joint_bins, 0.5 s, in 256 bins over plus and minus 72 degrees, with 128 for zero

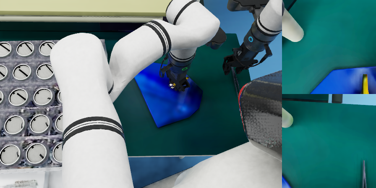R joints 39 87 -112 -101 -119 -103 246, 287 -217 59, 0 0 -100, -25 -97 0, 29. L joints -81 -112 132 61 112 78 -175, 315 -49 29, 3 -12 -99, -97 -25 0, 17. Camera 66 186 700, 35 -18 -92, -36 -93 4

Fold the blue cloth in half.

131 130 127 128 128 127 130 122 138 141 125 154 126 133 116 16
